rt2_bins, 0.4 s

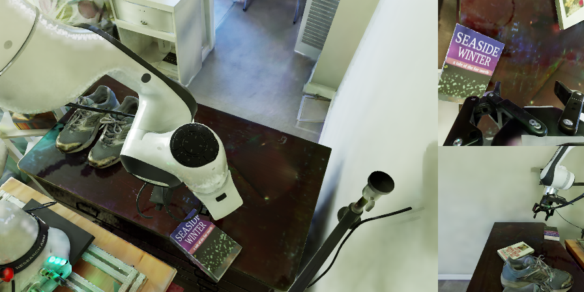R 319 -319 122, 25 4 -97, 94 24 25, 88. Camera 26 -483 806, 51 27 -82, 47 -88 0

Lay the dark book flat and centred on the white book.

0 73 112 117 141 71 79 0
